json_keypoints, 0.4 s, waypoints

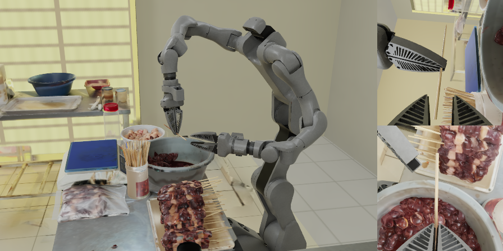R 469 123 273, -3 20 -98, 99 12 -1, 2. L 417 221 266, 77 -64 1, -3 -6 -100, 29. Camera 968 1692 905, -32 -88 -34, -94 34 0
{"right": {"points": [472.8, 99.4, 390.9, 458.3, 122.0, 273.4, 480.2, 124.6, 273.3]}, "left": {"points": [324.8, 297.7, 264.4, 416.0, 219.2, 241.3, 417.5, 222.0, 290.7]}}

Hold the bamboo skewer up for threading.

{"right": {"points": [470.4, 97.6, 390.6, 458.1, 117.4, 272.4, 477.9, 120.3, 272.6]}, "left": {"points": [328.0, 300.3, 268.1, 419.3, 222.3, 243.2, 419.4, 222.5, 293.2]}}
